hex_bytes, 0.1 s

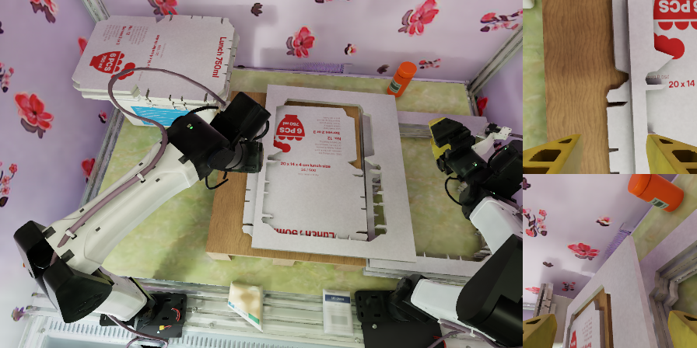R 406 621 390, -29 26 92, 47 88 -10, 70. L -47 592 313, 15 89 42, 99 -10 -13, 39. Camera 803, -1 91 41, 100 2 0

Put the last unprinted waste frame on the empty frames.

7EA7D981D76B7E674A2FB7FC7FF8037FE8077F7932
